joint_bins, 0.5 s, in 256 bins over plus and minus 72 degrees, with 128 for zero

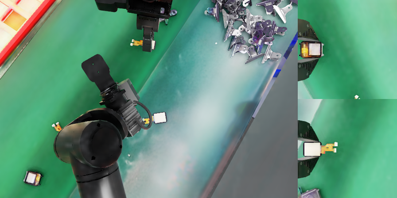R joints -83 -20 85 -45 -104 80 -16, 533 -158 49, -3 7 -100, 41 -91 -8, 33. L joints -56 22 -53 -80 100 70 54, 532 23 43, 34 -16 -93, -44 -90 0, 37. Camera 366 102 707, 10 -16 -98, -84 -54 0

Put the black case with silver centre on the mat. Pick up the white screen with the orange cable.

139 97 120 91 92 115 119 70 124 151 117 100 112 138 88 63
